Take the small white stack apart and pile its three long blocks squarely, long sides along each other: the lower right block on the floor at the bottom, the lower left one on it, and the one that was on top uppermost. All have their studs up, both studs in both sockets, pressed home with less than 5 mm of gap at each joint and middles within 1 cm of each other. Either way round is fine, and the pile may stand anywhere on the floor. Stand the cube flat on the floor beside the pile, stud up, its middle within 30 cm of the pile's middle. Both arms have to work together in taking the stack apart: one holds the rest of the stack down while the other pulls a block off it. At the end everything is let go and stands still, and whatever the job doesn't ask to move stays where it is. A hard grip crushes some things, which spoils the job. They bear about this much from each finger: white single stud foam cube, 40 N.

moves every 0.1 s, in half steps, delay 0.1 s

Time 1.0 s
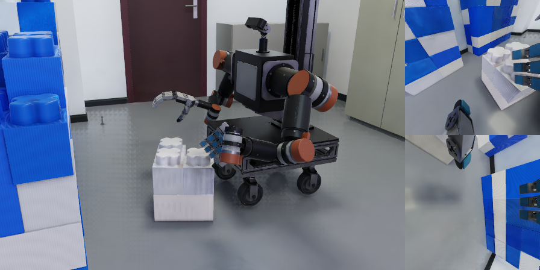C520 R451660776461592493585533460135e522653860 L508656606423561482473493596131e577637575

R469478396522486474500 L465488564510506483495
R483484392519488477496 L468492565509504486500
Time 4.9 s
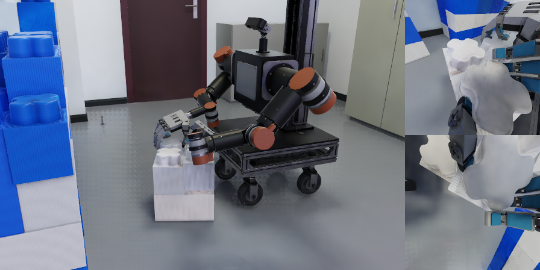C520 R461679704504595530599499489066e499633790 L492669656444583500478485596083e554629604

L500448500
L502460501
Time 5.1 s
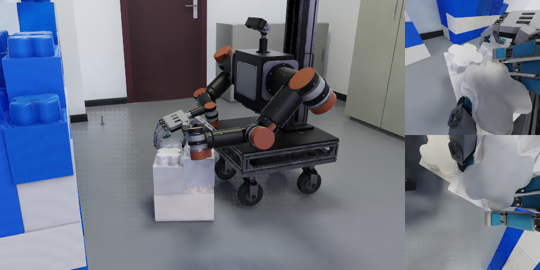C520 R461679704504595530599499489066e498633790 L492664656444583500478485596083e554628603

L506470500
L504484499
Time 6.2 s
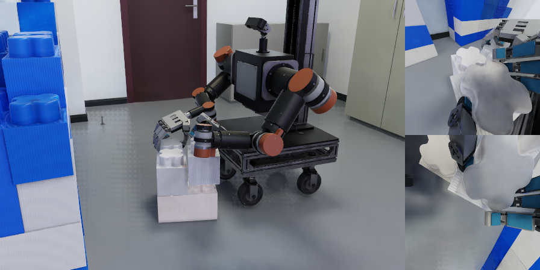C520 R460678702501595531600499498066e496632792 L498658648443582497473485595083e560634597

R498500487500488500500 L552508408500484500500
R498498487500488500500 L551508410500484500500
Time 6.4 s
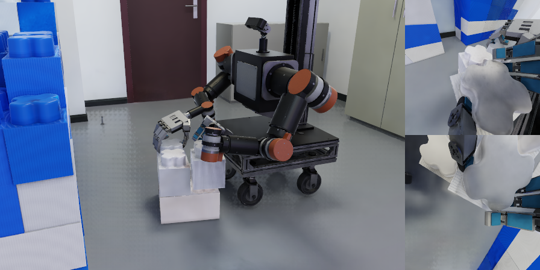C520 R460678699499595531600499505066e494632793 L505659636444582493465484592083e568639590

R500498489500488500500 L547516415500484500500
R500500489500488500500 L543522420500484500500
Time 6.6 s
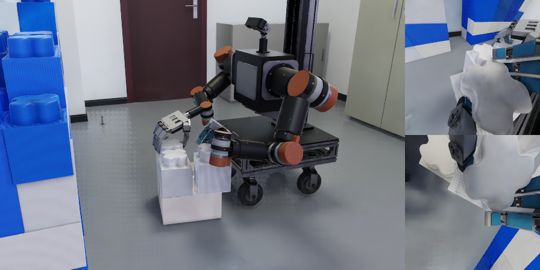C520 R460678698498595531600499509066e493631794 L510660626444582489460484590083e575642585

R498500493500494500500 L533542444500490500500
L522560461
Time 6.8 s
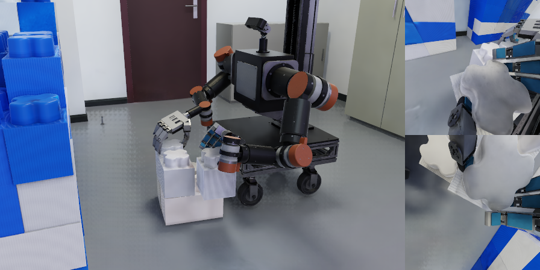C520 R460678697496595530599500513066e492631794 L514662620444582487456484588083e581644582

L513576481
L506592494
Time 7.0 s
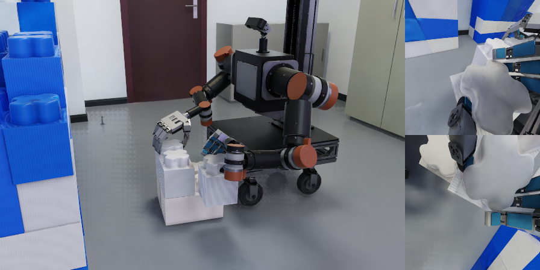C520 R460678697496595530599499513066e492631794 L516670615444582486455484588083e586646580

L504596499
Re508508503 L504596501
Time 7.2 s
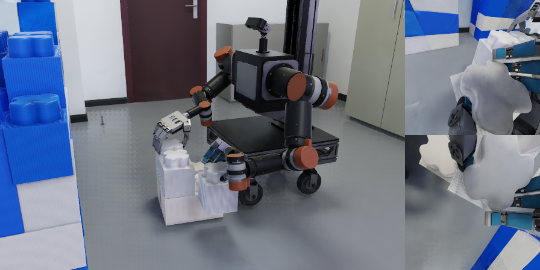C520 R460678697496595530599499513066e492631794 L516681615444582486455484588083e587648581

Re508510503 L504596501
L504596501
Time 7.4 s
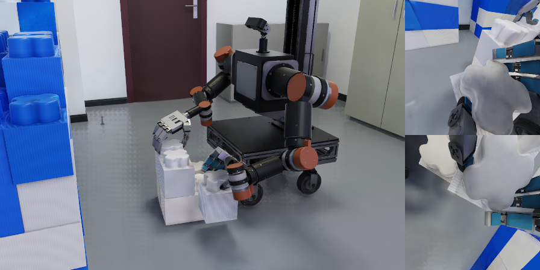C520 R460678697496595531599500513066e493631795 L516691615444582486455484588083e588648583

L503588503
L501580503
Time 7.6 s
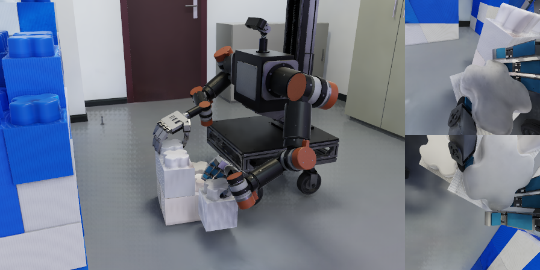C520 R460678697496595531599499513066e493631794 L516701615444582486455484588083e587649584

L502556501
L502532501
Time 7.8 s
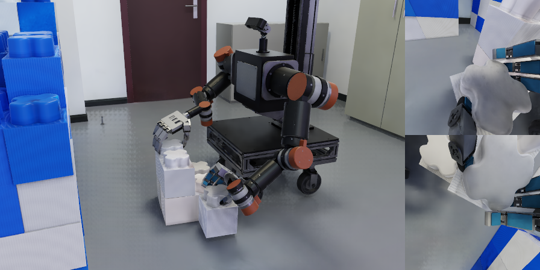C520 R460678697497595530599499513066e493632795 L517709615444582486455484588083e584648585

L499522502
L499514502
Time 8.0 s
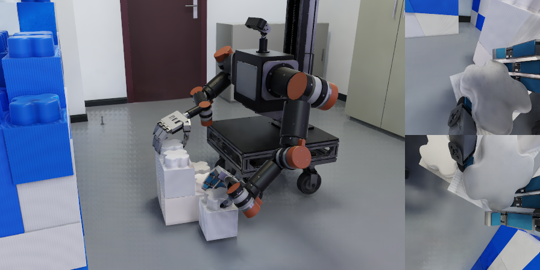C520 R460678697497595530599499513066e493632795 L517713615445582486454484588083e583647585

L500506500500498500540
L500500500500498500540
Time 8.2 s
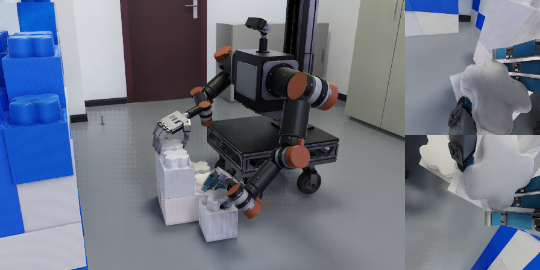C520 R460678697497595530599499513066e493632795 L517714615445582486454484587090e582647586

L500500500500500500522
L500500500500500500509
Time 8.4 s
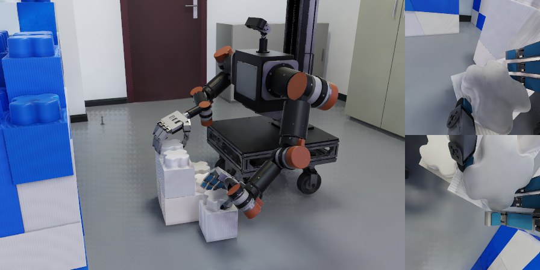C520 R460678697497595530599499513066e493632795 L517714615445582486454484587113e582647586

hold
hold
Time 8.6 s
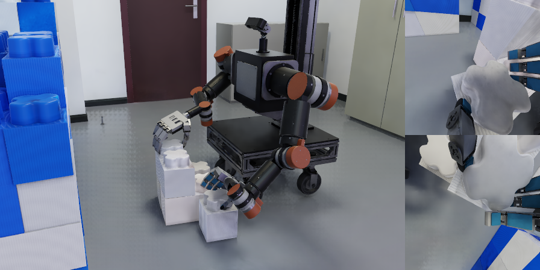C520 R460678697497595530599499513066e493632795 L517714615445582486454484587118e582647586

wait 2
L500486500
L500474500
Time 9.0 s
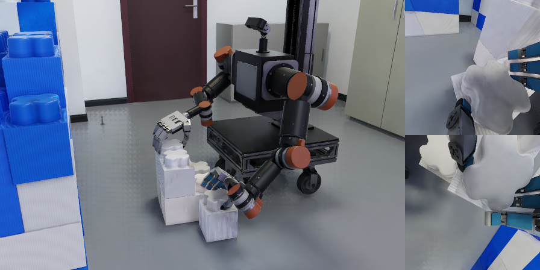C520 R460678697497595530599499513066e493632795 L517713615445582486454484587118e583647586

L500452500
L500432500
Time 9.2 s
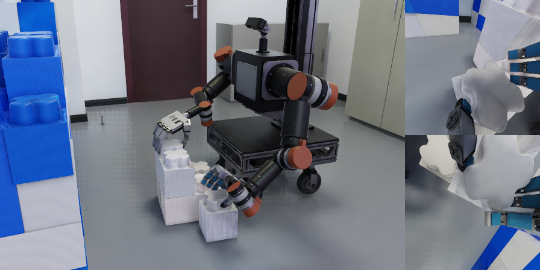C520 R460678697497595530599499513066e493632795 L517709615445582486453484587118e585648585

L497436514
L494446530499502497500
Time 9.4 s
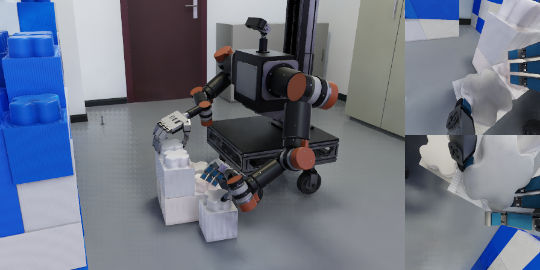C520 R460678697497595530599499513066e493632795 L516702616445582486453484587118e587649585

L484472569500502494500
L473494601500500494500
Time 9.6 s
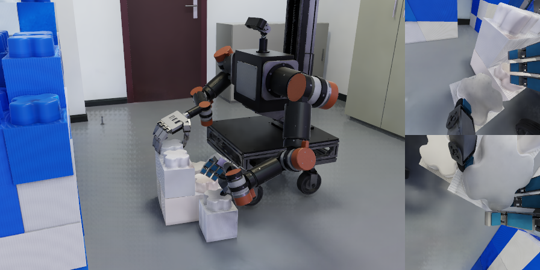C520 R460678697497595530599499513066e493632795 L516697618446583486454485587118e587650585

L472500615501500492500
L473502618503500491500
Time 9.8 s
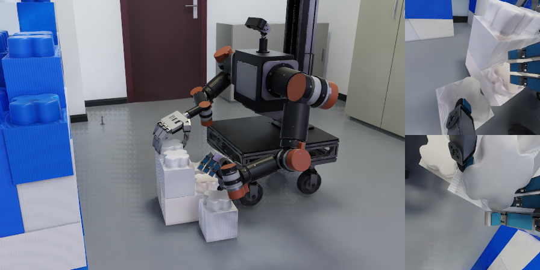C520 R460678697497595530599499513066e493632795 L513697629449585485453487587118e585651591

L472500613503500491500
L472500615501500490500
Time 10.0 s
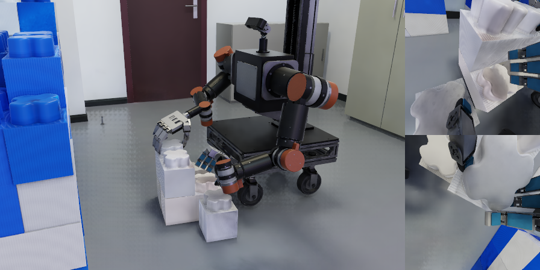C520 R460678697497595530599499513066e493632795 L509697644453587486452488587118e581652599

L472500615501502492500
L472500615503502492500
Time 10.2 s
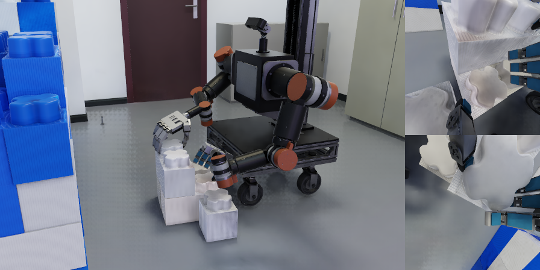C520 R460678697497595530599499513066e493632795 L506698657457589486451490587119e577651606

L478504596503500492500
L483510577500500494500
